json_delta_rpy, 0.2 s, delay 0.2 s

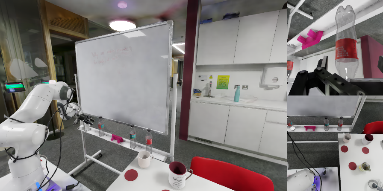R 640 296 104, 54 -57 -62, 72 69 -1, 88. Camera -166 -787 668, 86 47 -20, 48 -88 0

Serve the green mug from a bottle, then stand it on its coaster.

{"arm": {"position": {"x": 0.1, "y": 0.4, "z": 0.1}}}
